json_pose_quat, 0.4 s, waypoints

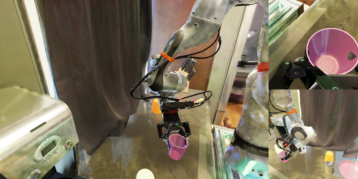R 253 91 64, -41 65 -64, 84 55 1, 74. Camera 235 544 502, 40 -83 -38, -90 -43 -1
{"arm": {"position": [0.253, 0.091, 0.064], "rotation": [0.370, -0.429, -0.798, -0.206], "gripper": 0.074}}

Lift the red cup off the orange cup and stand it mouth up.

{"arm": {"position": [0.261, 0.093, 0.055], "rotation": [0.378, -0.431, -0.794, -0.202], "gripper": 0.033}}
